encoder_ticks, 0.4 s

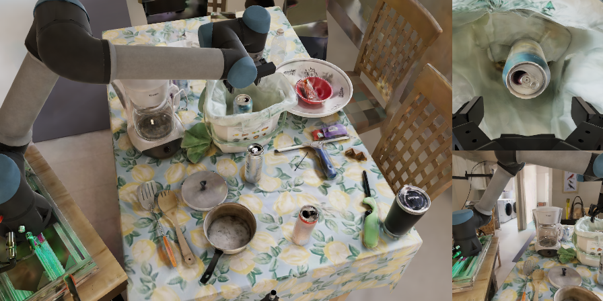R joints -201 -51 67 -105 -80 83, 753 -94 245, 3 17 -98, -97 23 1, 85. Camera 69 -816 1141, 41 48 -78, 77 -64 0
-235,1469,2810,859,1137,2989,85

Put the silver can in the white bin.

-235,1467,2811,859,1136,2989,85
